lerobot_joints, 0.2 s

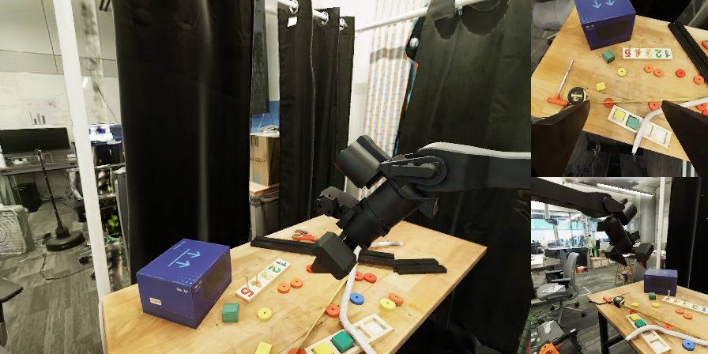R joints 4 94 91 -48 -1 -4, 435 33 243, 61 5 -79, 12 -99 3, 86. Camera 208 400 505, 71 -66 -25, -69 -73 -3
{"j1.pos": 4.0, "j2.pos": 94.5, "j3.pos": 90.9, "j4.pos": -48.4, "j5.pos": -0.5, "j6.pos": -3.6, "grip.pos": 100}

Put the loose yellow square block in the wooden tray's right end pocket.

{"j1.pos": 6.2, "j2.pos": 107.9, "j3.pos": 101.2, "j4.pos": -51.4, "j5.pos": -1.4, "j6.pos": -6.6, "grip.pos": 100}
